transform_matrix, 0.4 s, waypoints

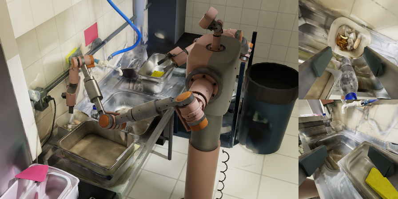R 369 -311 213, 65 65 -38, 71 -70 1, 78. L 658 262 204, 23 -7 -97, 32 -94 14, 60. Camera -251 1455 1240, 31 -77 -56, -93 -37 0
right matrix: 0.260 0.711 0.653 0.369 0.280 -0.703 0.654 -0.311 0.924 0.013 -0.382 0.213; gripper: 0.078
left matrix: 0.920 0.321 0.226 0.658 0.343 -0.937 -0.068 0.262 0.189 0.140 -0.972 0.204; gripper: 0.060

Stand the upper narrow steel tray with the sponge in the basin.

right matrix: 0.295 0.725 0.622 0.350 0.606 -0.645 0.465 -0.413 0.738 0.240 -0.630 0.174
left matrix: 0.922 0.315 0.223 0.659 0.338 -0.939 -0.068 0.261 0.188 0.138 -0.972 0.206
